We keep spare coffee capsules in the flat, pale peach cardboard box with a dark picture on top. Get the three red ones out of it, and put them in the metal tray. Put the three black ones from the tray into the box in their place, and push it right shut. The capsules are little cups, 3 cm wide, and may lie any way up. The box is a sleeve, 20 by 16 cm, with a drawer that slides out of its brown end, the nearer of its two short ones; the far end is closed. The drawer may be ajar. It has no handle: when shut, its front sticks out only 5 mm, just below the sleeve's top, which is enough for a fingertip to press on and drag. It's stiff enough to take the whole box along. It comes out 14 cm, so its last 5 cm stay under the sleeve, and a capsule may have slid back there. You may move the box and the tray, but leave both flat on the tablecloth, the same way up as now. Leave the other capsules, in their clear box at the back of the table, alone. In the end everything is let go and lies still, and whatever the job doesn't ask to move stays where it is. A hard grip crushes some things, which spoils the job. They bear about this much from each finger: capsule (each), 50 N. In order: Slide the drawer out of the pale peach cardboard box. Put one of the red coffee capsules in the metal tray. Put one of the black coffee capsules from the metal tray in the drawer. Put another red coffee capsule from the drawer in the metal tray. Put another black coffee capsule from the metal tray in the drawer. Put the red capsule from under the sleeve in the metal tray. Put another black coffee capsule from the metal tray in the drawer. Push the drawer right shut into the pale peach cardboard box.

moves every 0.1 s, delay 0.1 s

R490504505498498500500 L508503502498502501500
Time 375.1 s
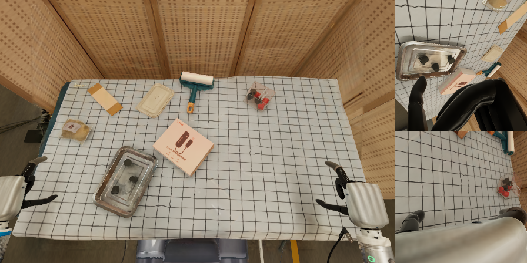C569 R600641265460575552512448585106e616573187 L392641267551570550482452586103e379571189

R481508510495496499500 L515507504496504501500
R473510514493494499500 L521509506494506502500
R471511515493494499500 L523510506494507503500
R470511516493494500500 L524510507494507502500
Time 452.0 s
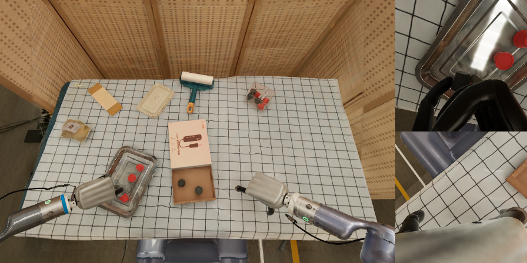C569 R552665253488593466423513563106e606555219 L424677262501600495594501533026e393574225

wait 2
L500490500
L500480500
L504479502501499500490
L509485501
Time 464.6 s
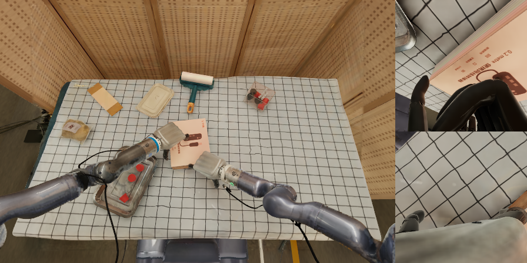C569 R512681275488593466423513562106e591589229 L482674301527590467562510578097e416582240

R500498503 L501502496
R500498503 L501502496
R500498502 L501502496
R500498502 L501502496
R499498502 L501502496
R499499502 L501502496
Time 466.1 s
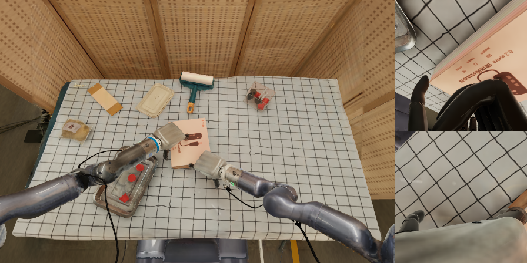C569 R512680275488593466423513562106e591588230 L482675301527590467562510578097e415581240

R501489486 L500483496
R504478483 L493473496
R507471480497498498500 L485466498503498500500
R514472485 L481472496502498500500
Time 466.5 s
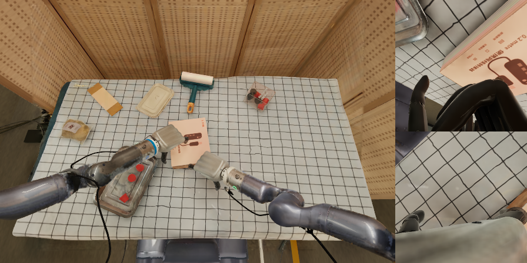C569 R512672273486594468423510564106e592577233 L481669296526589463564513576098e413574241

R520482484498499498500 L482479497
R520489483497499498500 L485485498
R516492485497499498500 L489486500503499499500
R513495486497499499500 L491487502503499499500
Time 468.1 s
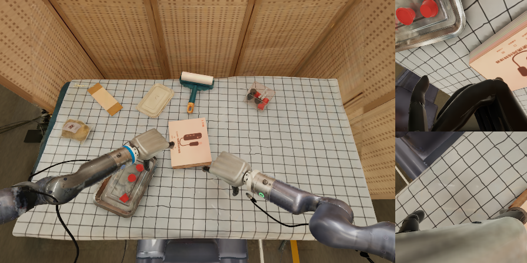C569 R524656268485594469424509564106e603563224 L470659288526589464563512576098e402562235

R502506490497498498500 L500495508
R501504493 L500496506
R500503496 L500498503
R500502497 L500499502
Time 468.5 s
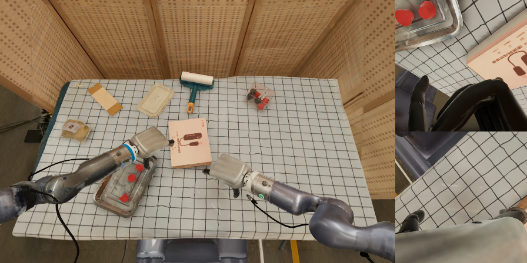C569 R524657266488594467423512563106e602562224 L470658290527590465563511577098e402562235

R500501498
hold
hold
hold
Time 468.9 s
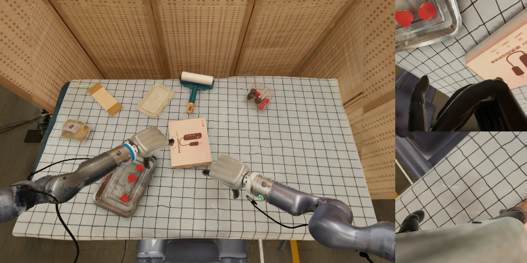C569 R524658266488593466423512562106e602562224 L470658290527590466563511577098e402562235

hold
hold
hold
hold
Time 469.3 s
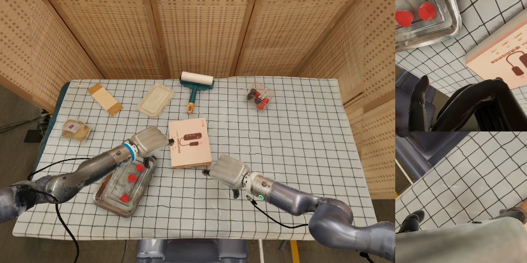C569 R524657266488593466423512562106e602562224 L470658290527590466563510577098e402562235

hold
hold
hold
hold
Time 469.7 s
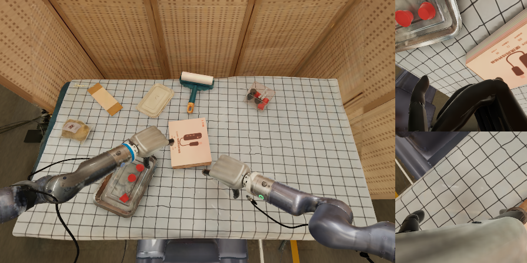C569 R524657266488593466423512562106e602562224 L470658290527590466563510577098e402562235

hold
hold
hold
hold
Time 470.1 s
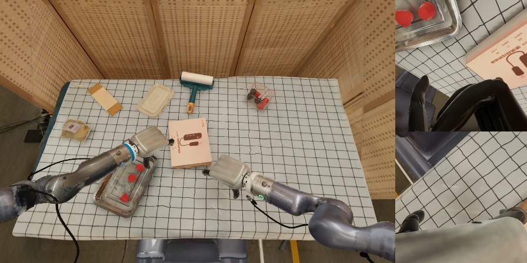C569 R524657266488593466423512562106e602562224 L470658290527590466563511577098e402562235

done
